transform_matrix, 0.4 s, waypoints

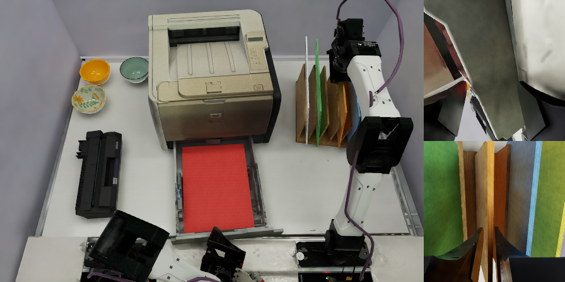R 506 -368 181, 55 -28 -79, -12 -96 25, 13. L 27 31 52, 79 -27 -55, -52 18 -84, 65. Camera -167 46 958, 50 0 -87, 0 -100 0
right matrix: 0.828 -0.121 0.548 0.506 0.043 -0.960 -0.277 -0.368 0.559 0.253 -0.789 0.181; gripper: 0.013
left matrix: -0.325 -0.520 0.790 0.027 -0.946 0.181 -0.269 0.031 -0.003 -0.835 -0.550 0.052; gripper: 0.065

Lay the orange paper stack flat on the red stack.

right matrix: 0.800 -0.118 0.589 0.506 0.047 -0.965 -0.258 -0.366 0.598 0.234 -0.766 0.196; gripper: 0.000
left matrix: -0.332 -0.567 0.754 0.013 -0.943 0.179 -0.281 0.034 0.024 -0.804 -0.594 0.044; gripper: 0.063
